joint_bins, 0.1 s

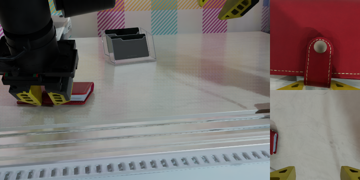R joints 15 65 44 -49 -28 21, 209 -166 130, 18 53 -83, 5 -85 -53, 39. L joints -82 81 28 -28 -32 -70, 114 111 17, 54 -6 -84, -16 -99 -3, 20. Camera -390 60 180, 94 -14 -30, -15 -99 -1

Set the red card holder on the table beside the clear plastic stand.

128 128 128 128 128 128 110 128 125 129 124 128 128 31
